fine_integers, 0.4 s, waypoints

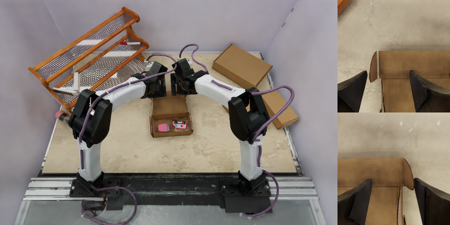R 441 -61 72, 59 7 -80, 8 -100 -2, 68. L 428 80 70, 60 3 -80, 9 -100 3, 69. Camera -114 13 861, 48 -1 -88, 0 -100 1
44141,-6072,7194,-29347,-1117,-9693,6828,42794,8021,6963,-29763,-1492,-9924,6874

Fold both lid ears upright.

44259,-6361,7223,-29368,-1154,-9838,5123,42896,8334,6941,-29701,-1460,-9910,5118
